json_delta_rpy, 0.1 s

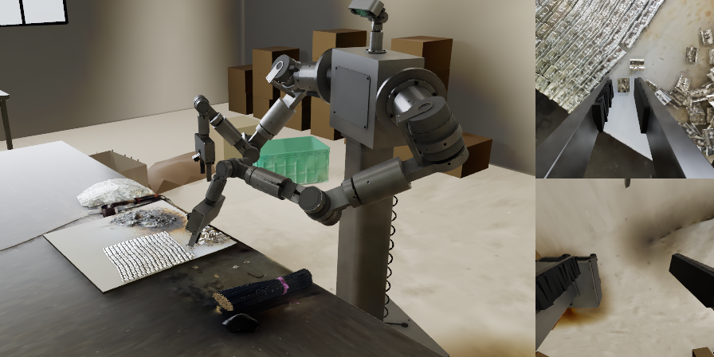R 414 -540 70, -1 -1 -100, 2 -100 1, 96. L 593 -7 31, 31 -26 -91, -64 -76 0, 22. Camera 944 1675 877, -32 -88 -34, -94 34 0

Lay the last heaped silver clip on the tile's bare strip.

{"left": {"position": {"x": -13.5, "y": 13.9, "z": 3.0}, "rotation": {"roll": 1.2, "pitch": 1.3, "yaw": -1.6}}}
